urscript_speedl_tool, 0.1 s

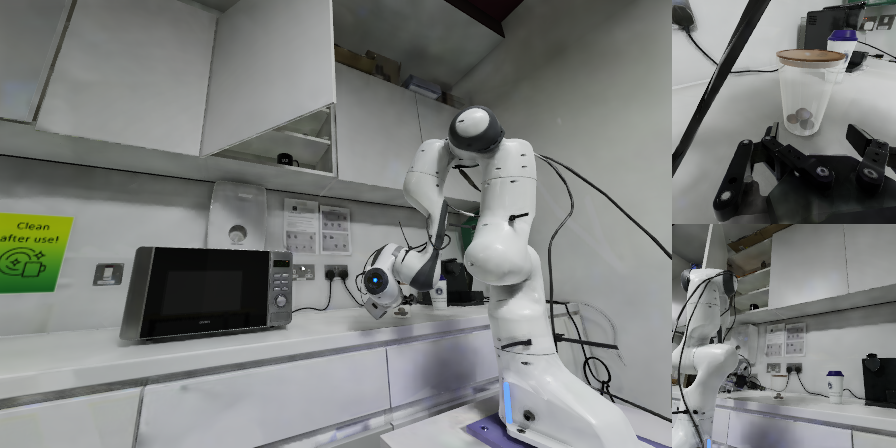R 236 76 940, 38 25 89, 92 -1 -39, 88. Camera 134, 1 -25 97, 100 3 0

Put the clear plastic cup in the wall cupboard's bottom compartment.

speedl(in_tool([-0.007, -0.001, 0.003, 0.00, 0.00, 0.00]), a=5)
rq_move(0)
